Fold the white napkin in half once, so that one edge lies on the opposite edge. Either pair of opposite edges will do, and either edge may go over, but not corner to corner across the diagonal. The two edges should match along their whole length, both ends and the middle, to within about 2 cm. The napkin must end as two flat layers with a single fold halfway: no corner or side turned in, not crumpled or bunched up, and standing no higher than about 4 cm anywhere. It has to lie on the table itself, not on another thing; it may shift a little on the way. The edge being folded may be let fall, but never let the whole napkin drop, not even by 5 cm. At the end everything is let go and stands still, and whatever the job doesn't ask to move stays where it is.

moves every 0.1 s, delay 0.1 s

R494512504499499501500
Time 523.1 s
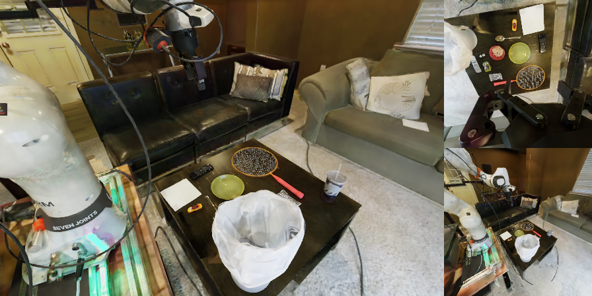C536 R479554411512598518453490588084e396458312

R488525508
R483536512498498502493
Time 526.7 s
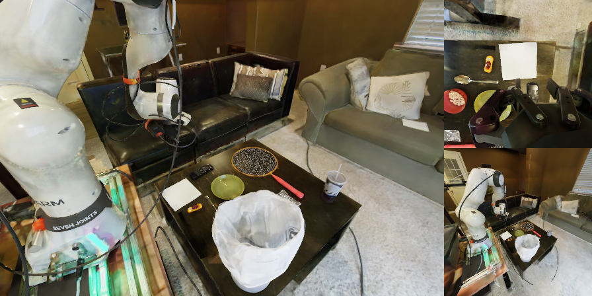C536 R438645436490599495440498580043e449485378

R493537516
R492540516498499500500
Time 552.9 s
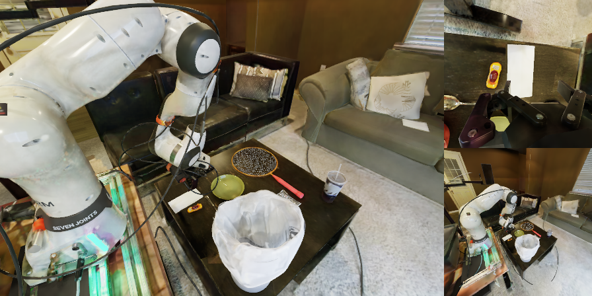C536 R450678418472596507438476575084e476514375

hold
hold
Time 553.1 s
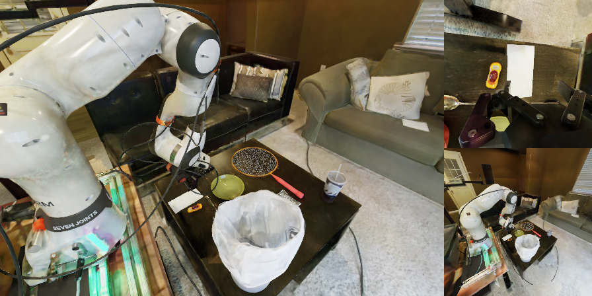C536 R450678418471596507438476575084e476514375

hold
hold
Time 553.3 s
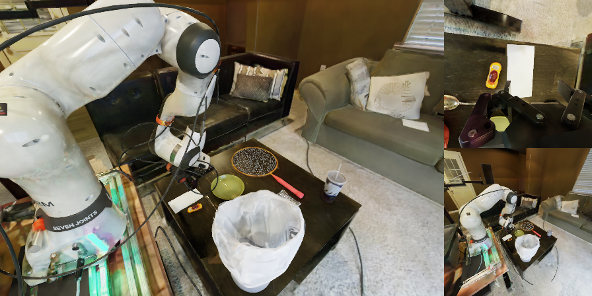C536 R450678418471596507438476574084e476514375

hold
hold
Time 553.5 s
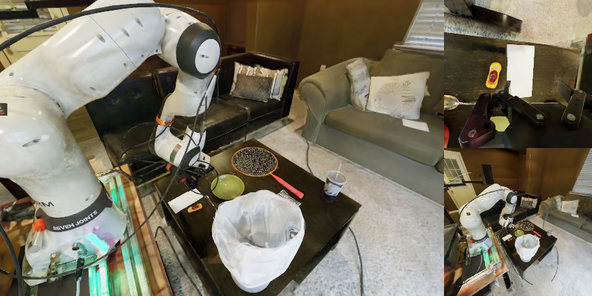C536 R450678418471596507438476574084e476514375

done
